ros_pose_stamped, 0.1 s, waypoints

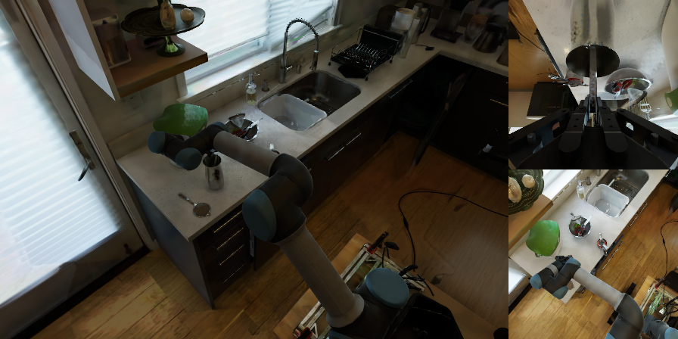R 808 -9 220, 0 -79 -61, 100 0 0, 10. Camera 15 514 1079, 50 -48 -73, -69 -72 0
pose: {position: {x: 0.8076, y: -0.0086, z: 0.2204}, orientation: {x: 0.634, y: 0.635, z: -0.310, w: 0.313}}
gripper: {position: 0.0096}

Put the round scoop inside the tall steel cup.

pose: {position: {x: 0.8067, y: 0.0024, z: 0.1803}, orientation: {x: 0.625, y: 0.626, z: -0.329, w: 0.330}}
gripper: {position: 0.0001}
